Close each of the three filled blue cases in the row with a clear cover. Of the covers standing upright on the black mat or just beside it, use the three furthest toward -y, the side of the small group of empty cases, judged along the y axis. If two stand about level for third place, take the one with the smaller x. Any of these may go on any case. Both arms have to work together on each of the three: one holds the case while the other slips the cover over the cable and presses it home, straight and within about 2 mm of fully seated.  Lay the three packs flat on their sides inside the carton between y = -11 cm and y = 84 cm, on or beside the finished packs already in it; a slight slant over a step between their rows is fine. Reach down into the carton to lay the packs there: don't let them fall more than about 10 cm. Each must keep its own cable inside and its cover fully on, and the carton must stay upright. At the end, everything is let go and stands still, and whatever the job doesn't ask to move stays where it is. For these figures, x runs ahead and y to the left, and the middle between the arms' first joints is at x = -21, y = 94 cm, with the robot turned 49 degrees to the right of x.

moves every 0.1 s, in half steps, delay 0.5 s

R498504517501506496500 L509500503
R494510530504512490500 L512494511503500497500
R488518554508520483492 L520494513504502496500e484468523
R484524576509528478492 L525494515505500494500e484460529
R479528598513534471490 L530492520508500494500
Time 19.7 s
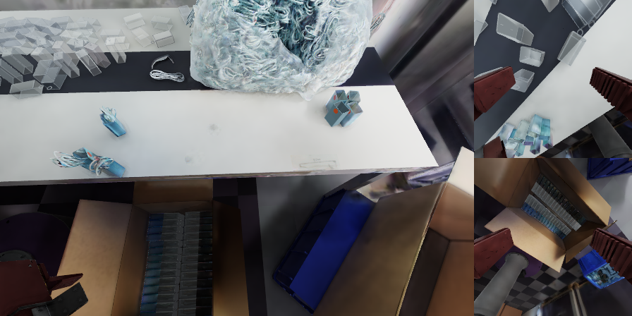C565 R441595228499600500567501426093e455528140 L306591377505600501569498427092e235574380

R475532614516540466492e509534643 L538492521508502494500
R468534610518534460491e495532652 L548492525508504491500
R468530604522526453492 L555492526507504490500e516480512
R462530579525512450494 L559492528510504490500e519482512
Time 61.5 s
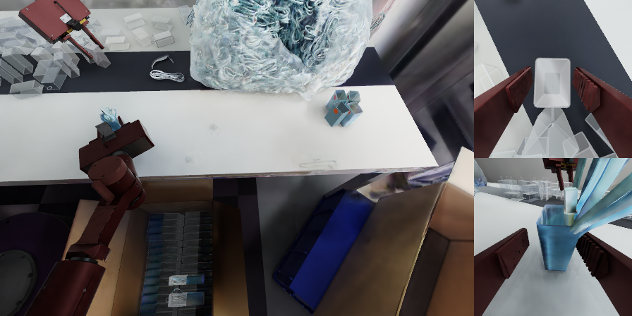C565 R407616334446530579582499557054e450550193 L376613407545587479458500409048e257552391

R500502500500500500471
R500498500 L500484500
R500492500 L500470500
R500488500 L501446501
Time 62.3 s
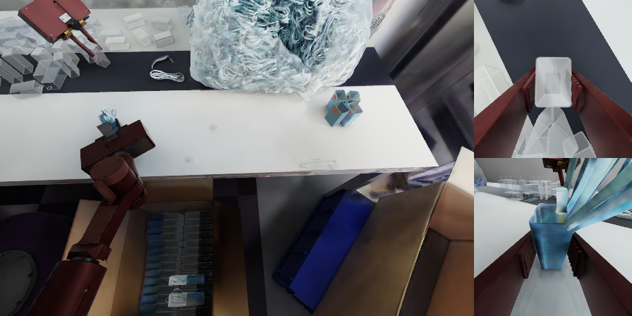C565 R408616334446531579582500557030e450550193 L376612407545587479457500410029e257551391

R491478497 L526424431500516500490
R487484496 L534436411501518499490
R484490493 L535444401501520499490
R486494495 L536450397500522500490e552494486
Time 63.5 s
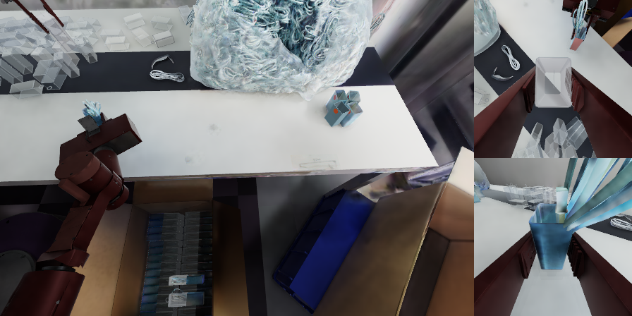C565 R403608332446531578582499557030e453544191 L388572373539586468436500423030e275537390

L527496421500512500490e545506463
L519496441499510499490
L514498461501508499490
L506500481
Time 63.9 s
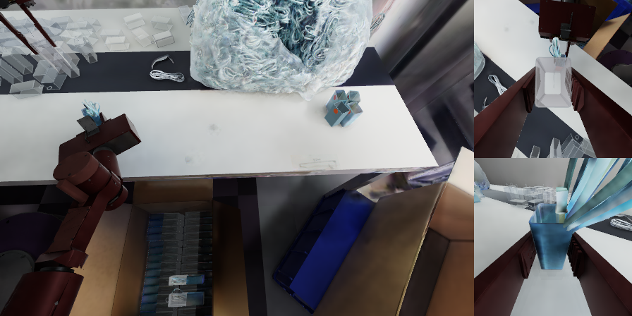C565 R403608332446531579582499557030e453544190 L398568345533586461424499435030e289534383

hold
hold
hold
L513504495
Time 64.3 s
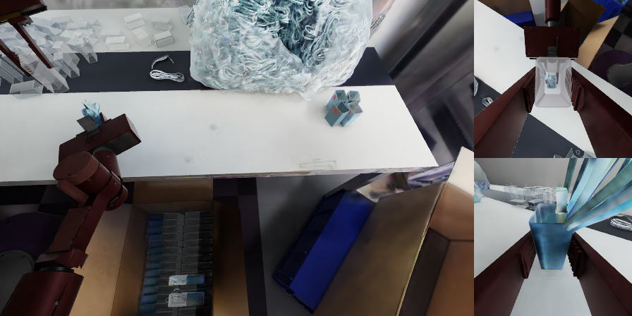C565 R403608332446531579582499557030e453544190 L403567330529586458418500443030e298534376

L528510493
L541520489
L546530486
L525540491
L506544497
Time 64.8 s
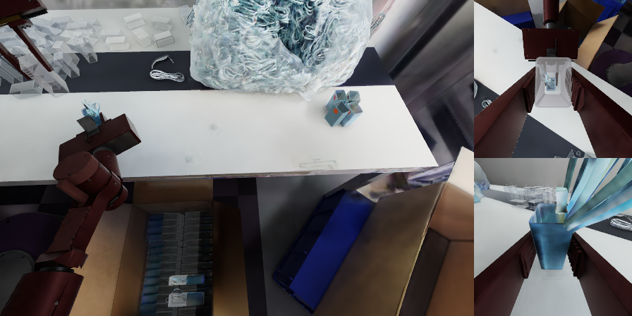C565 R403608332446531579582499557030e453544190 L403567329529586458418500443030e299534375

L483536506
L468526514
L465522517
L467522515
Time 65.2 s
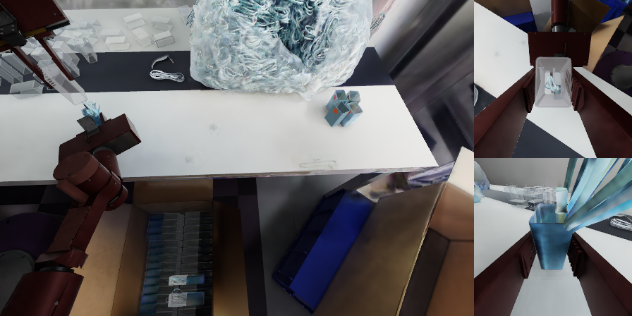C565 R403608332446531579582499557030e453544190 L412572327529586458418500443030e304534370

L479524508
L492526503
L497514503
hold
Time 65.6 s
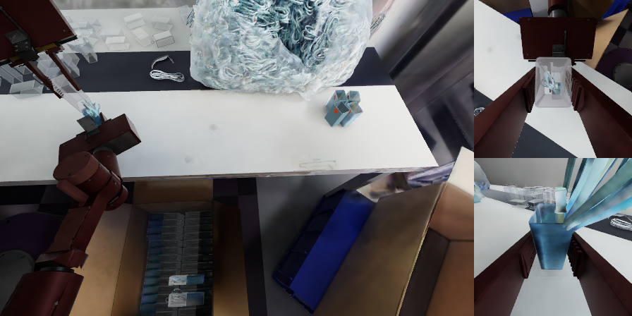C565 R403608332446531579582499557030e453544190 L408579328529586459417501444030e301539372

hold
hold
L499508499
L500514500
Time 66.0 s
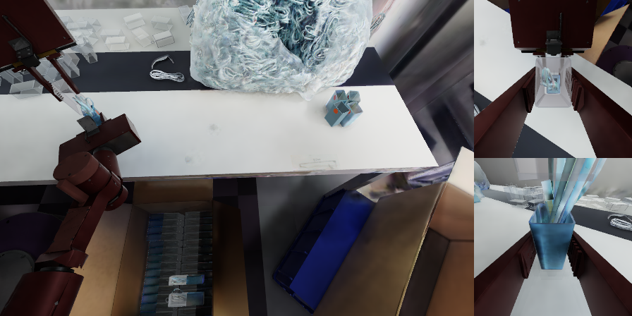C565 R403608332446531579582499557030e453544190 L404584329529586458418500443030e297543374

L500516500
L500516500
L497518500
L497518500
L499518499
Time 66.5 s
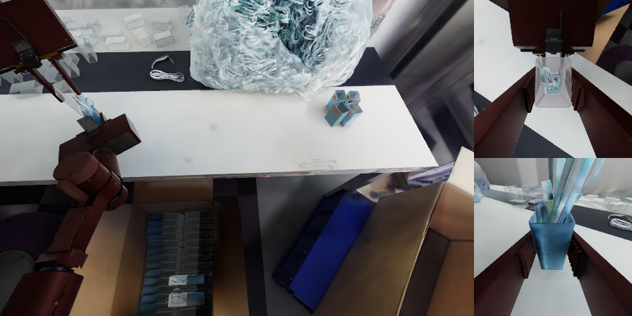C565 R403608332446531579582499557030e453544190 L404585330529586458418500443030e296543374

L499516499
L499508499
L499504499
hold
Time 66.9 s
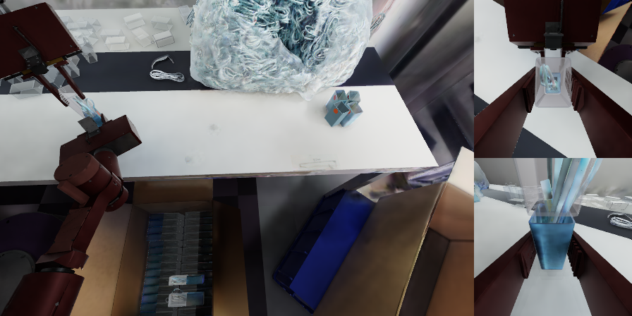C565 R403609332447531579583500556030e453544190 L404588329529586458418500443030e296545374

hold
L499496501500500500524
L499488501500500500524
L497478503500500500514
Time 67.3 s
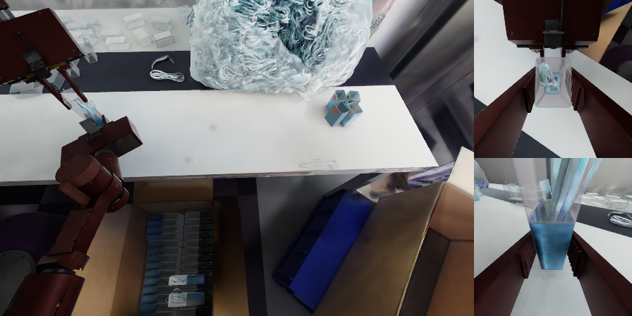C565 R404610331447532579583499556030e453544190 L405590329530586458418501443030e295546374

L497472503
L496454504
L496436507
R504492484499494501490 L486424517
R507486469499490501490 L475420526
R515476449500484500490 L453444547
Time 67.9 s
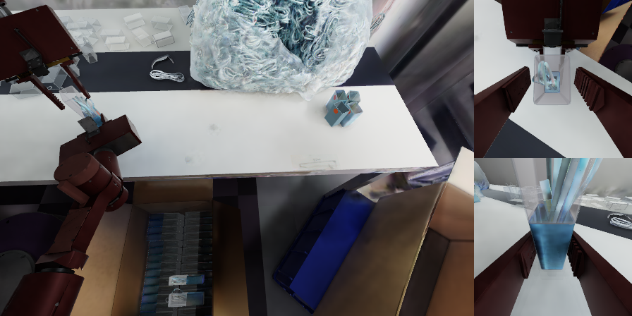C565 R403608332446531579583500556030e453544190 L404589330529586458418500443053e295546374

R520468429500480500490 L434468564
R524458407500474500490 L438482560
R529452393499468499490 L448486550
R537474387495466490490 L462490535
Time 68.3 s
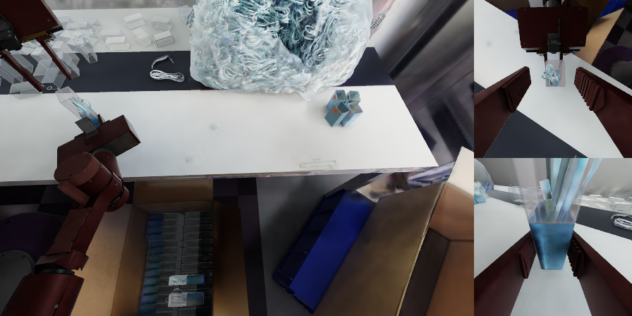C565 R403607329443531576580500559030e454543189 L401574332529586458418500443053e294539377

R543494384494466486490 L475494523e482512508
R546538398489470476490 L488498513e494510500
R548574416486474465490e506456505
R547592429485478461490e505462518
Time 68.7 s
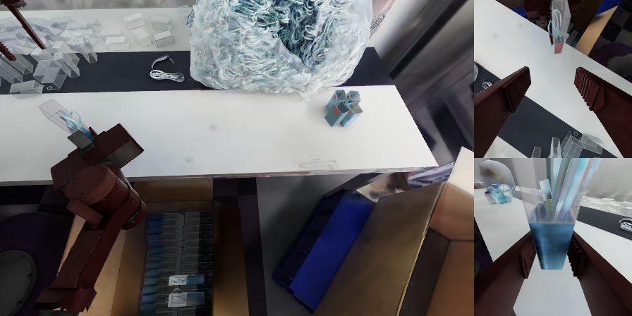C565 R407600312430531565568501573030e457537180 L389566344529586459418500443053e285537384

R546600439485480461490
R545604440485480461490
R545606440486480459490
R545604440487480461490
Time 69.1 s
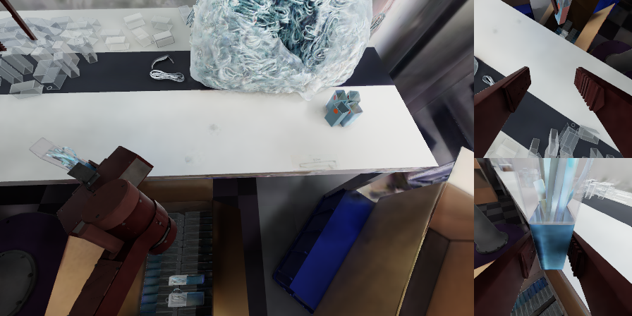C565 R415601291422542547551498586030e459529174 L385565349529586458418500443053e281539386

R545602440486480462490
R543604439487480464490
R542604438492478465490e495496531
R542602438495478468490e497500530
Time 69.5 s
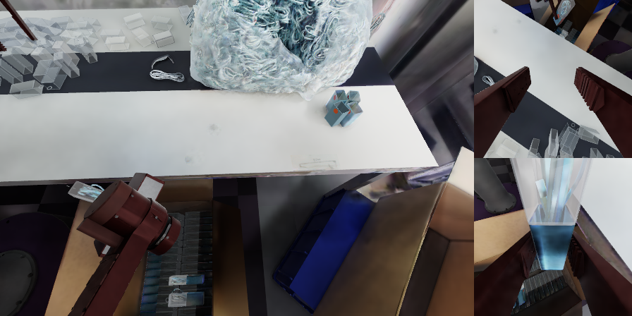C565 R426625275435572526533496594030e459523179 L385565349529586458418500443053e281539386

R540602436495478470490
R540602434496476472490
R539602432498476473490
R538606439501480473490
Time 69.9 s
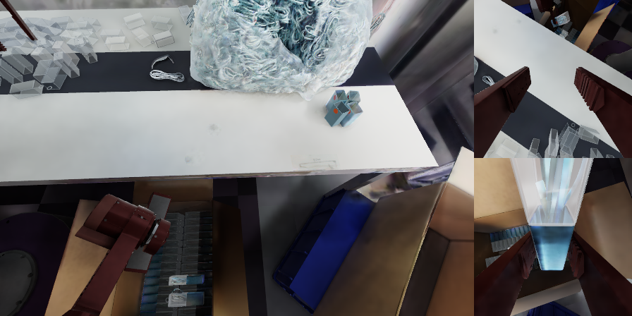C565 R436648262456589510518497598030e459523184 L385565349529586458418500443053e281539386

R535608442501482473490
R527614451499486472490e478550553
R523618461499492469490e468564563
R516620480500500467490
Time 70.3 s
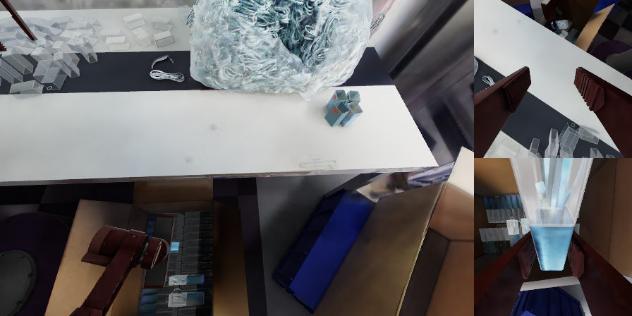C565 R445670248477597502500498600030e457526189 L385565349529586458418500443053e281539386

R511624488503506467490
R503616494503506473490
R501604496501508479490
R497578497501504487490
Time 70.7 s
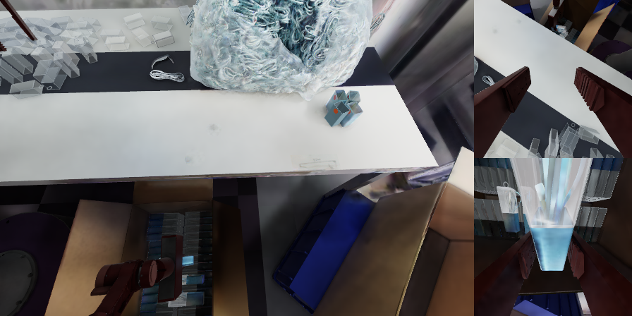C565 R453695237499600501490499599030e454537196 L385565349529586458418500443053e281539386

R494560497
R494548497
R497538497
R499520499
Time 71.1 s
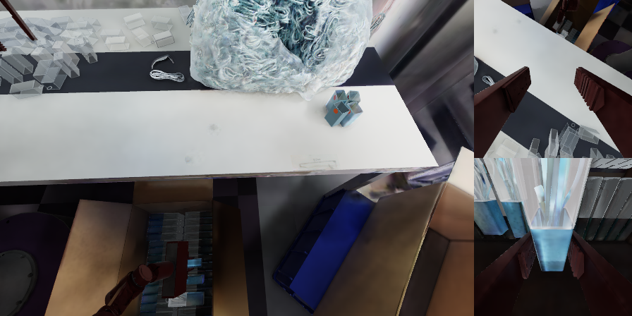C565 R456717234520598501495500600030e445558201 L385565349529586458418500443053e281539386

R499504499
R500500500
hold
hold
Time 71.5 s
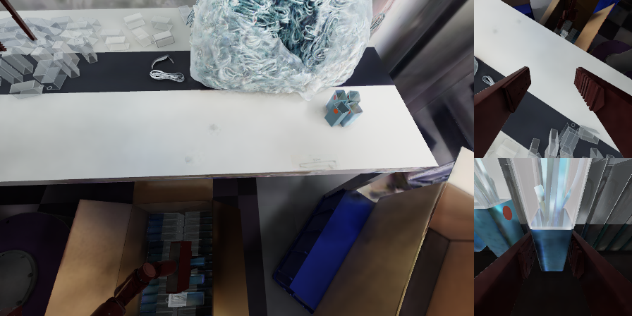C565 R457732234526597502496499600030e434572202 L385565349529586458418500443053e281539386

R500500500499502499514
R500500500499502499514
R499500501500500500508
hold
hold
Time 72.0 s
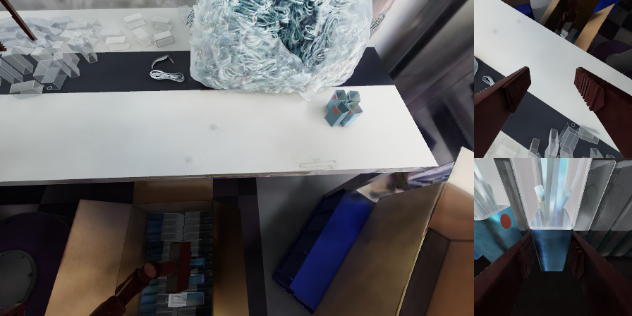C565 R456734234525597501496499600030e432575202 L385565349529586458418500443053e281539386

hold
R499488499
R497472500
R496450502
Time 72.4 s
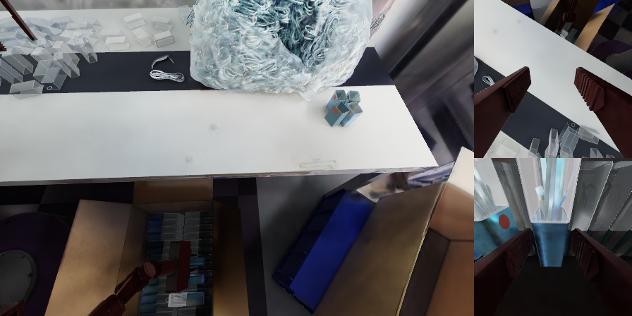C565 R456734234526597501497500600045e432574203 L385565349529586458418500443053e281539386

R494434500
R493416502
R496402502
R496394502500500500508
R496388502500500500508
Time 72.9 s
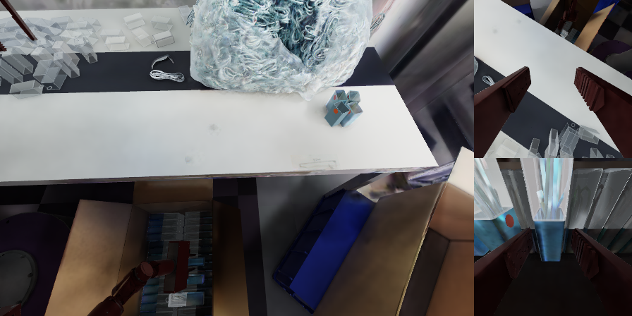C565 R455730235525597501497500600045e436570202 L385565349529586458418500443053e281539386

R496384502501500499509
R496384502501500499507
R496388502500500500507
R497392503500500500506
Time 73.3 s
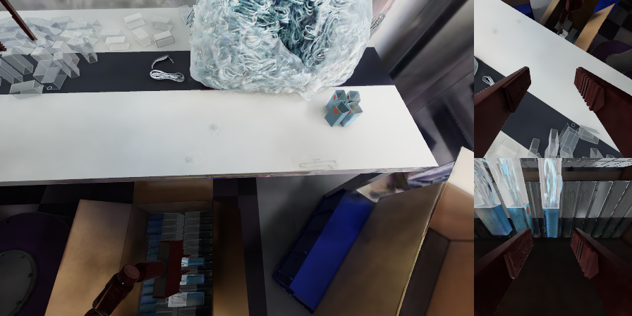C565 R453714235525597501497500600045e445556200 L385565349529586458418500443053e281539386

R497408503501500499505e516430471
R499422501e512444473
R497444500
R500462503
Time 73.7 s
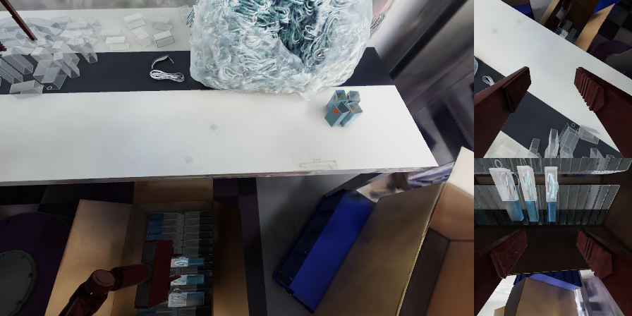C565 R451689235525597502497499600058e454536197 L385565349529586458418500443053e281539386

R501482501
R500496500
hold
hold
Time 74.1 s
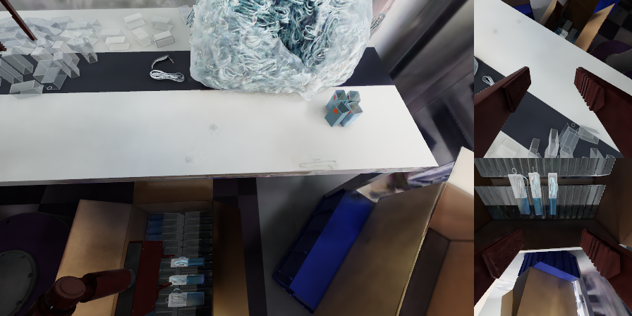C565 R450668234526597501497499600067e458519191 L385565349529586458418500443053e281539386

hold
hold
hold
hold
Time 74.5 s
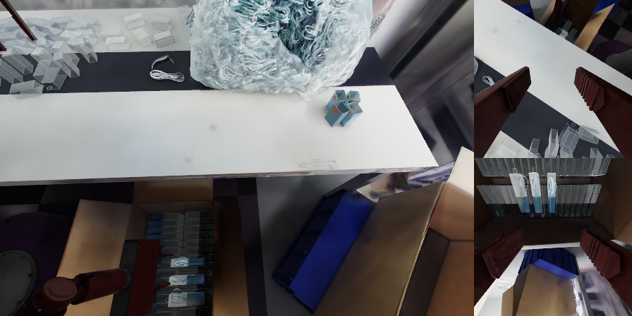C565 R450664235526597502497499600067e458516190 L385565349529586458418500443053e281539386

hold
hold
hold
hold
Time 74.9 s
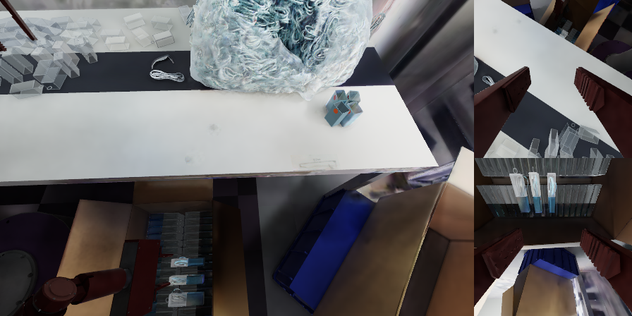C565 R450664235526597502497499600067e458516190 L385565349529586458418500443053e281539386

hold
hold
hold
hold
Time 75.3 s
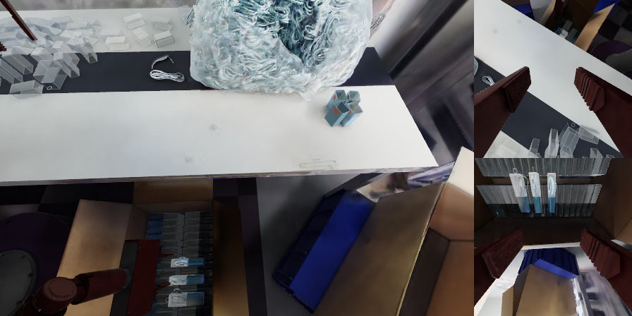C565 R450664235526597502497499600067e458516190 L385565349529586458418500443053e281539386

done
